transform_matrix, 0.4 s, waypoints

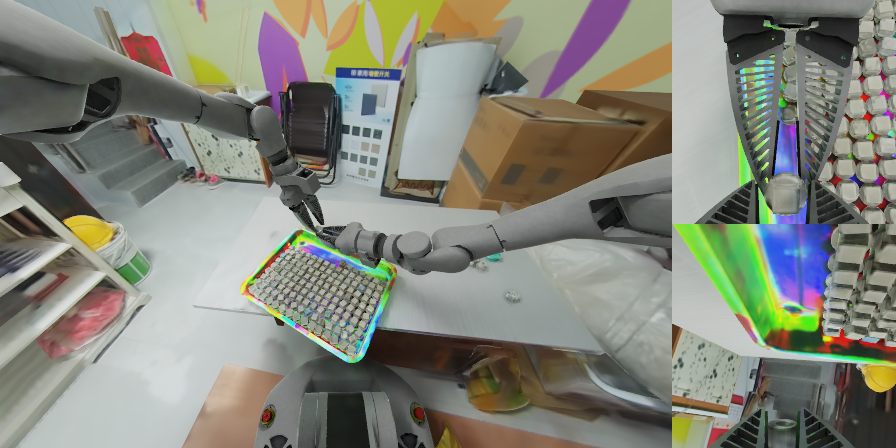R 566 68 151, 61 69 -38, -79 58 -20, 19. L 571 83 184, -4 -35 -93, -80 57 -18, 32. Base. Camera 51 25 646, 75 -1 -66, -1 -100 0
right matrix: -0.088 -0.788 0.610 0.566 -0.423 0.584 0.693 0.068 -0.902 -0.197 -0.384 0.151; gripper: 0.019
left matrix: -0.599 -0.800 -0.039 0.571 -0.740 0.572 -0.353 0.083 0.305 -0.183 -0.935 0.184; gripper: 0.032
base: 0.000 0.000 0.000

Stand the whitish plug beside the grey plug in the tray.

right matrix: -0.089 -0.787 0.610 0.566 -0.425 0.584 0.692 0.067 -0.901 -0.198 -0.386 0.151; gripper: 0.012
left matrix: -0.597 -0.801 -0.038 0.572 -0.744 0.571 -0.347 0.085 0.300 -0.179 -0.937 0.180; gripper: 0.009
